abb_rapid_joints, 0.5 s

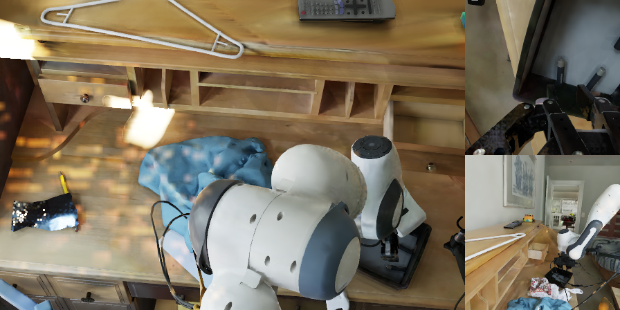R joints 27 20 -43 -135 -10 152 81, 483 -199 81, -7 -31 -95, 99 7 -10, 25. Camera -188 -26 1352, 54 14 -83, 26 -97 0
MoveAbsJ [26.6,19.8,-42.8,-134.8,-10.5,151.6,81.2], vmax, fine, tool0;
g_MoveTo 24.5;

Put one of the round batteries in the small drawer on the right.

MoveAbsJ [21.3,21.2,-39.1,-135.3,-5.8,156.3,78.8], vmax, fine, tool0;
g_MoveTo 24.2;
